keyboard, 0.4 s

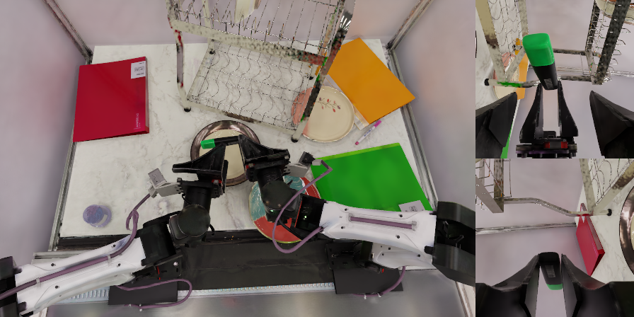R 22 589 260, -18 10 98, 2 99 -10, 24. L -37 582 219, 9 10 99, -1 -99 10, 83. Camera 815, 1 94 35, 100 -1 0

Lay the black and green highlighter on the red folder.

R> r1 x24 L> a1 f4 w35 q2 l5
